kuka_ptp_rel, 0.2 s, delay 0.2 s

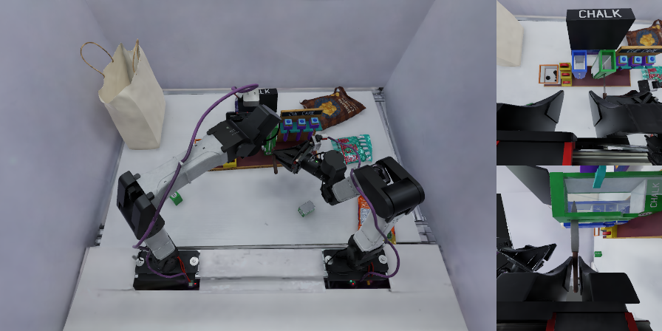R joints 21 99 24 75 -30 90, 320 -57 172, 63 78 -1, -1 0 -100, 12. L joints -52 95 94 -49 -42 -39, 332 46 266, 82 5 -58, 6 -100 0, 52. Camera -171 40 954, 49 0 -87, -1 -100 0

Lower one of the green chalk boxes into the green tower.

R: PTP_REL {A1 -0.35, A2 0.49, A3 0.95, A4 -0.45, A5 -0.23, A6 0.01}
R: GRIP(0.0)
L: GRIP(52.7)
